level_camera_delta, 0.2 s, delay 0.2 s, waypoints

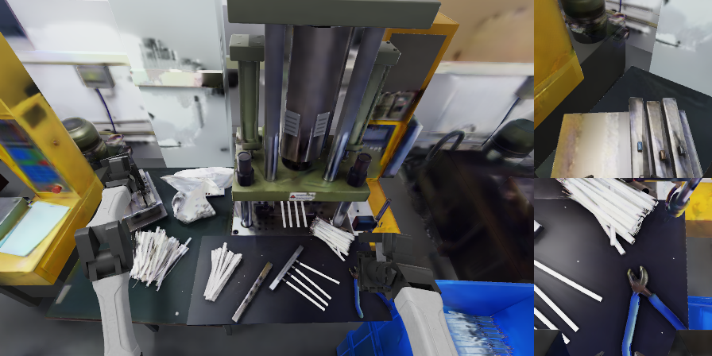R 303 721 275, -1 87 49, 100 1 2, 27. L -522 781 670, -45 56 70, 84 1 54, 52. Camera 909, 2 72 69, 100 -3 0

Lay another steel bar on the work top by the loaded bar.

R500501500499500500501 L500502499500500500499
